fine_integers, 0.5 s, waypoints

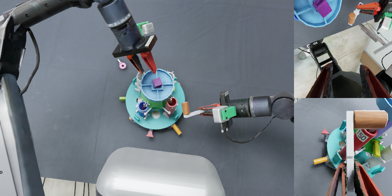R 360 -138 200, -5 85 -52, 90 27 36, 8. L 406 50 385, -47 -47 -75, -1 -84 54, 31. Camera 159 23 1027, 26 3 -96, 10 -99 0
36027,-13768,20005,-12110,-20098,-10858,776,40647,4966,38473,25107,-1897,-6216,3143

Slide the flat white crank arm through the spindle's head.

40418,-2683,29811,-4944,-20574,-12758,0,40647,4966,38472,25102,-1899,-6222,3234
